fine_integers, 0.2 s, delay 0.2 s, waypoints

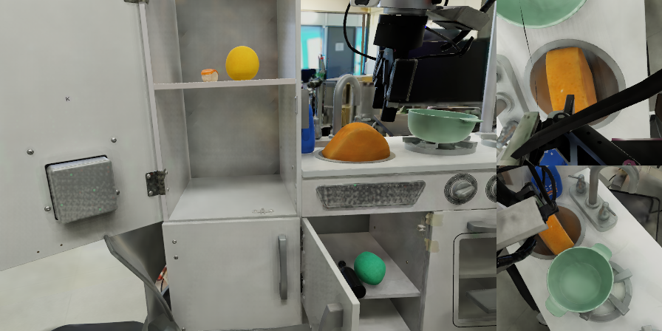R 704 -11 356, 22 -1 -98, -86 47 -19, 80. Camera 214 406 422, 92 -30 -25, -32 -95 -5
70361,-1056,35570,-15147,25347,-1746,8041

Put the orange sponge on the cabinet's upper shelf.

73649,-2576,35570,-17290,24718,-2253,7979
